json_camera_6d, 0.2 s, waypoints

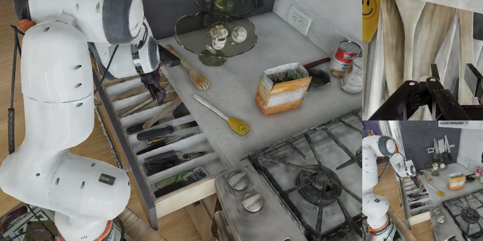R -89 -80 1191, 16 64 75, 59 55 -60, 35. Camera 762, 1 -66 -75
{"arm": {"position": [-0.089, -0.080, 1.191], "rotation": [0.794, -0.535, 0.289, 0.586, 0.549, -0.596], "gripper": 0.035}}

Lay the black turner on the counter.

{"arm": {"position": [-0.085, -0.056, 1.165], "rotation": [0.774, -0.536, 0.337, 0.622, 0.544, -0.563], "gripper": 0.034}}
